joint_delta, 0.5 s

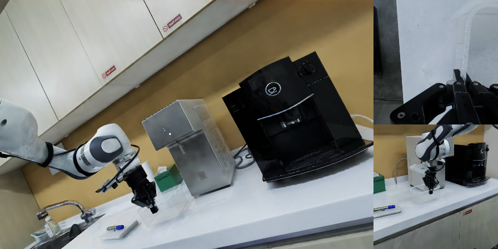R joints 75 30 -62 -116 30 129 86, 571 167 73, 4 -4 -100, 100 1 4, 5. Camera 35 -305 273, 93 36 3, 34 -83 -45

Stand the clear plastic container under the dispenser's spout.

R386446480442496541356495
